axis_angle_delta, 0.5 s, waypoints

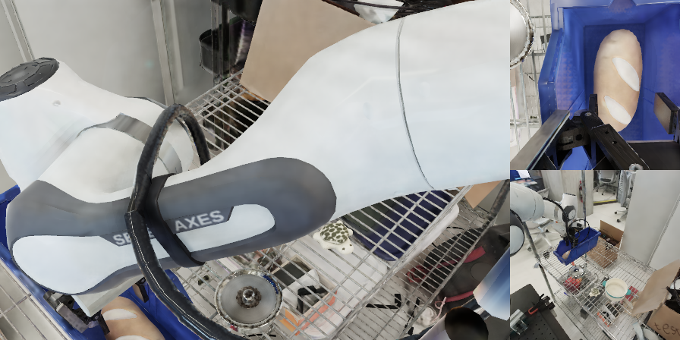R 656 380 98, -12 0 -99, -7 100 1, 58. Camera 293 483 718, 50 -46 -73, -68 -74 0

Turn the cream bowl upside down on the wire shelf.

position: -0.2 -1.4 6.3; rotation: -0.49 -0.18 -0.85 3.2
